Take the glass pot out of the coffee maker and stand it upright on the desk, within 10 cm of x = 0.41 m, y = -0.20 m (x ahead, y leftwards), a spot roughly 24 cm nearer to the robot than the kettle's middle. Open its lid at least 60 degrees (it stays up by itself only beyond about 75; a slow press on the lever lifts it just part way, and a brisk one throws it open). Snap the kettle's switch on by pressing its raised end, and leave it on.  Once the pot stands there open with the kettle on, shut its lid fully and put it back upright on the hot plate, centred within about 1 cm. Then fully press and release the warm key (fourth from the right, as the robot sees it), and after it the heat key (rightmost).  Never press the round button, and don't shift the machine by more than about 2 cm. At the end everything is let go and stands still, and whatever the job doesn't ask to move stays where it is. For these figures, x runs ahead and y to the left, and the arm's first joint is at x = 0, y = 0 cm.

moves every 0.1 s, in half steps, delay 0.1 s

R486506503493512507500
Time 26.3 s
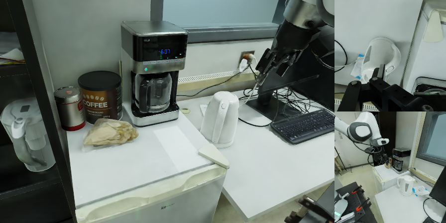C533 R575557391494596526417509445088e636460277

R471512509483526512500
R459518514476536519500
R450520519472542519500
R446520523470544521500
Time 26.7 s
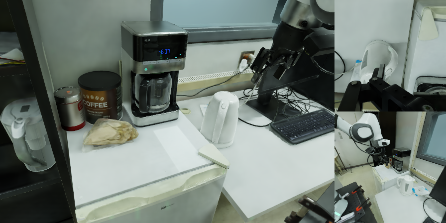C533 R572559392489597520410499457088e634459281

R444520524468544521500
R446518523468544521500
R446516523468544519500
R446516521468544519500
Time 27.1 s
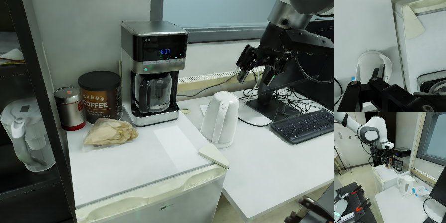C533 R565563394481598509404484478088e629458290

R444516522468544521500
R444516522468544521500
R446516521468544521500
R446516521468544521500
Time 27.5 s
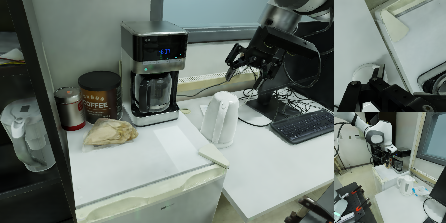C533 R557566396472596500404472503088e624458298

R446514521468544521500
R446514521468544521500
R444514522468544521500
R444514522468544521500
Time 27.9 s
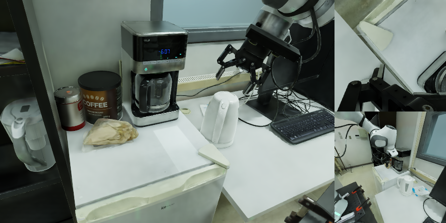C533 R550569399460592494411463528088e620459305

R444514522468544521500
R446514521468544521500
R446514521468544521500
R446514523468544521490
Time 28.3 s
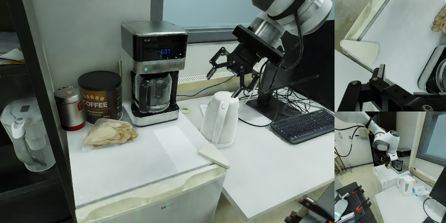C533 R543572401449585491424460552088e617461311

R446514525468544521490
R446514525468544521482
R446514525470544521489
R444514528470546521481
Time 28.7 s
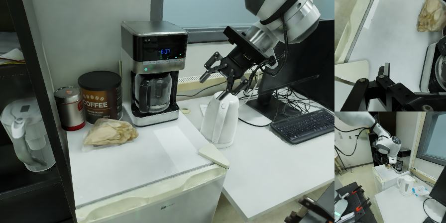C533 R536575403437577490442462572066e614462316

R444514528470546521489
R445516530472546519480
R445518532472546519489
R445520532472546519479
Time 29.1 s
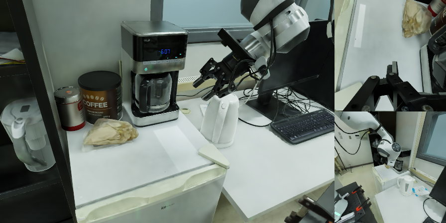C533 R528577406427568494463469588046e611464321

R445520532472546519489
R447520531472546519490
R447520531472546517500
R451518529472544517500
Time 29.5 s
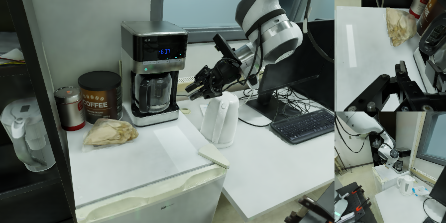C533 R521580408420560501486480597034e607467324

R454516527475540515500
R462512526479534512500
R474508521485526508500
R478504520486522505500
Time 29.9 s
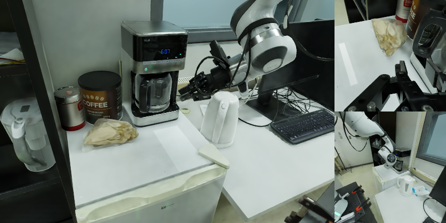C533 R516583410416554507502489599034e605468327

R478504520488520505500
R478504520488522505500
R476506519488522505500
R476508517487522507500
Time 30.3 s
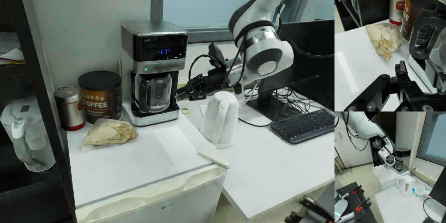C533 R514583411415552512510494599034e604469328

R479506514488518505500
R487504513492512503500
R491502513494508501500
R493498513496508500500
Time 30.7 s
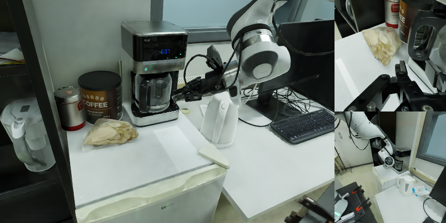C533 R512584412415550514516499599034e602470329

R495496513498508500500
R495498511498506498500
R495498509
R496500504
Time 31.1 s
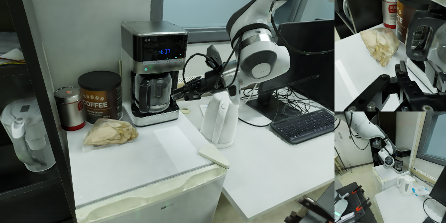C533 R511584413415550516518500598034e602470329

hold
hold
hold
hold
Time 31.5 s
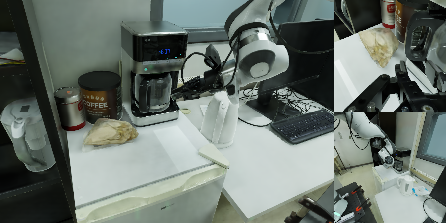C533 R511584413415551516519500598034e602471329

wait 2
R474514505502502500500
R448528507504504500500
R450530507
R439540508506502499500
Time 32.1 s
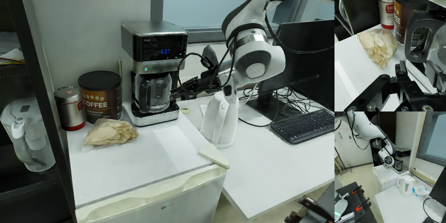C533 R506586414416551518521501598034e599472331

R433544517508502499500
R430542523508502499500
R428538527508502499500
R448526523508500499500
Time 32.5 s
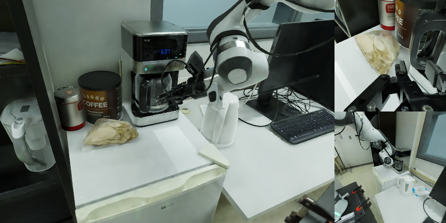C533 R497592414416551519522500597034e594477334

R454520525508500499500
R460516524508500499500
R462514522508500501500
R472510517506498501500
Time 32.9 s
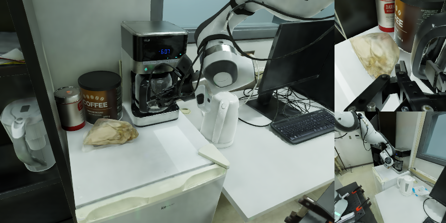C533 R490594417416551520523499597034e589482337

R475510515506498499500
R479508514
R481508514
R481508510
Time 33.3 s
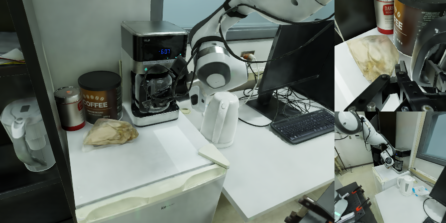C533 R487595418416551520523499597034e587484338

R481508510
R481508510
R483506510
R489506507
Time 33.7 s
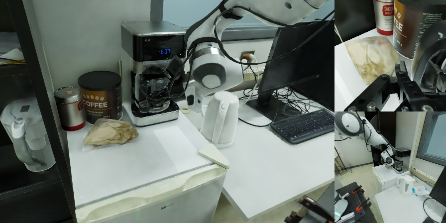C533 R484596419416551520522498597034e586486339

R493504507
R497502506
R498500504
hold
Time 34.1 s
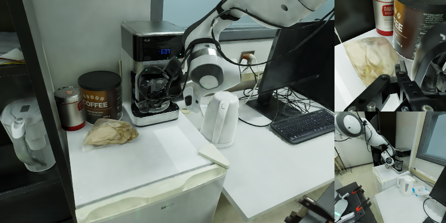C533 R483597419416551520522498597034e585487340

hold
hold
R500500502502500500466
R500500502502500500466
R500500500502500500470
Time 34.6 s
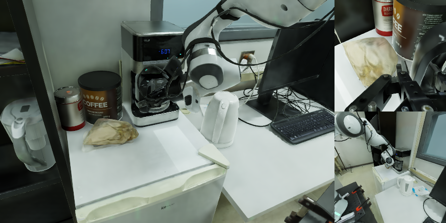C533 R483597419416551520522498597021e585487340

R500500500502500500479
R500500498502498502485
R500500498502498502485
R500500498502498502485
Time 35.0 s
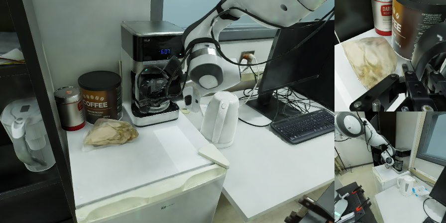C533 R483597420417551521523497597015e585487340

hold
hold
hold
hold
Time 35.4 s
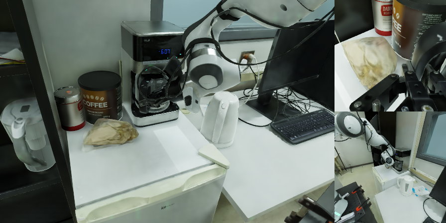C533 R483597420416551521523497597015e585487340

R500484500
R502470500502500500490
R502462500
R502454500504500500490
R505454493
R509454487
R515454470
R524456455
R534456434
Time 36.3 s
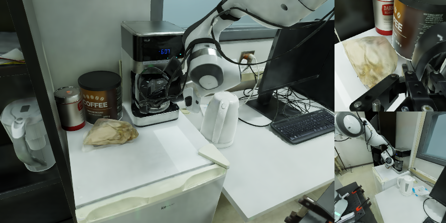C533 R484597419417551521522496597015e585486339

R540456420
R547458405
R554458392
R544458413
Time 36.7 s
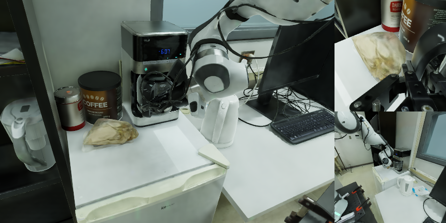C533 R488597409417551522523494597015e588481335

R546458413
R545456411
R541456424
R542454417503500506490
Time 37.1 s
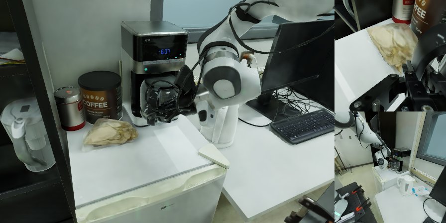C533 R494598398418553522522494597015e591476330

R544450413503500506490
R542450415503500506490
R543444411503498508490
R542440413503498508490
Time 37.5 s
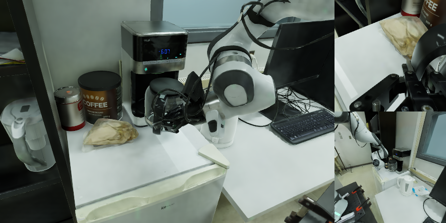C533 R499599386419554522522495597015e594472325

R539436424505500508490
R532430439507500509490
R518426460509500511490
R516406462509498511490
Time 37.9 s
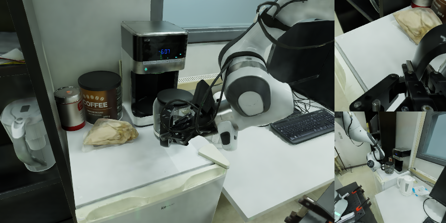C533 R505599376419555521522496597016e598468320

R518390458507500511490
R515396468507500511490
R510408479507500509490
R507424489505502510490
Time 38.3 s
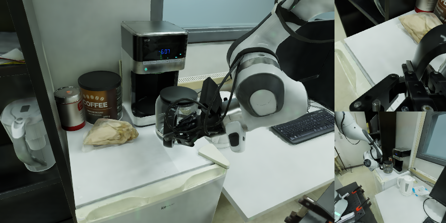C533 R507593371418553521521494598016e602465315

R504438498503502508490
R500444500503502508490
R498446502503502508490
R496448502503502508490
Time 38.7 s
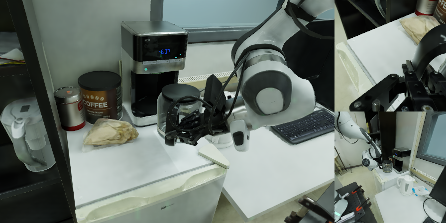C533 R507591370418553521521494597016e604463312

R496454502503502506490
R496466500
R498482500
R500496502
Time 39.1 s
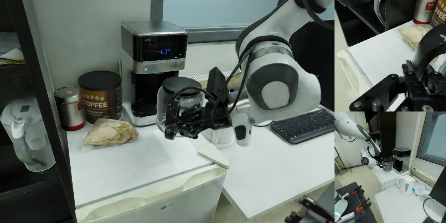C533 R507585370416550523522493597016e607462309

R502506504
R500510504
R501510506
R499508506
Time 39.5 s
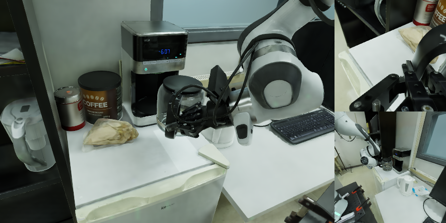C533 R507585370416550523522493597016e608461308

R499506506
R496506504
R496506504
R494506503
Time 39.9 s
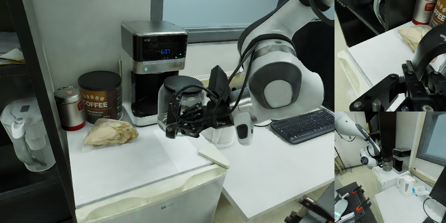C533 R508585370417550523522493597016e607462308

R494504503
R494502505
R494500505
R498498502
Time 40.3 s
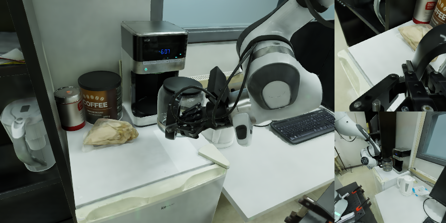C533 R507586370417550523522493597016e607462309

hold
hold
hold
R532500497500496500490
R560498494500492500490
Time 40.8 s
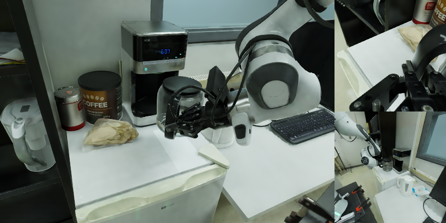C533 R507586371417551523522493597016e607462309

R589498489500488500490
R581490486498490504490
R586482479499490508490
R590478473497488508490
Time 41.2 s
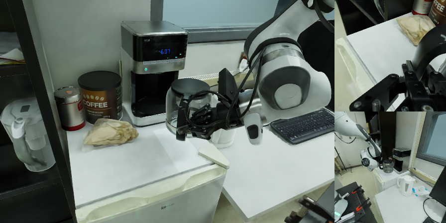C533 R518588372418553520519491598016e610461308

R597476468497484508490
R579476470497488508490
R581476470497488510490
R585476465495486511490
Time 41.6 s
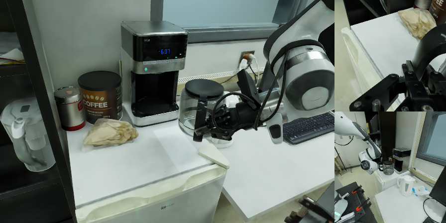C533 R530588372417553516514491599016e616459305

R595478464495484509490
R577478468495490509490
R579478468495490509490
R581478466495488511490
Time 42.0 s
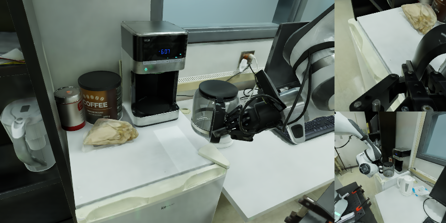C533 R542588371417554512508491599016e621459302

R589480465495486511490
R571480469495490511490
R572484473493490511490
R572490475493488509490
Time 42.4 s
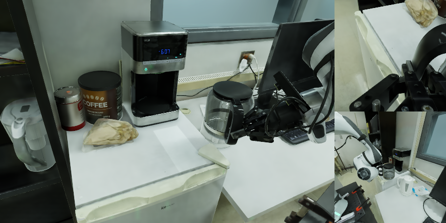C533 R555589371416554508503490599016e626458301

R582494478493486509490
R562492478493490509490
R561500484493490511490
R561510488493486511490
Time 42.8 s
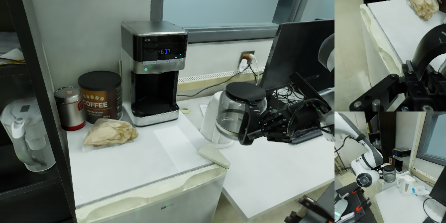C533 R566589372416554505499490600016e628458302

R572518493493484511490
R558516496493486509490
R561522504493486509490
R561524506493484509490
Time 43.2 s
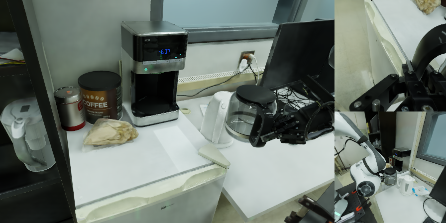C533 R577593374416554500495491599016e628459307

R569526507493482511490
R555522503493486511490
R559526502493486511490
R560530500493484511490
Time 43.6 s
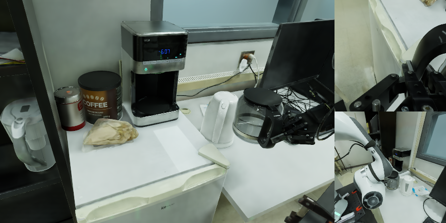C533 R587597378417555496490491599016e628462317

R568532501493482513490
R552522495493486513490
R550534495491486513490
R546542493491486513490
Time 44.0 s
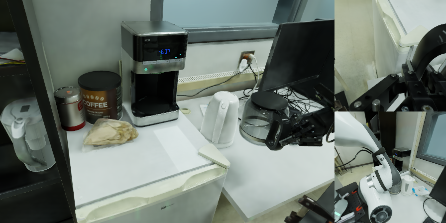C533 R597603382417555493485491598016e627466328

R548550493491484513490
R543564492491484513490
R539574490489486513490
R535580486489486515490
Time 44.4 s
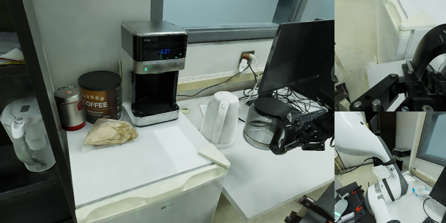C533 R605612385418557489480491598016e627473340

R520556480489488515490
R514558480490488517490
R510560483492490517490
R508562483492490517490
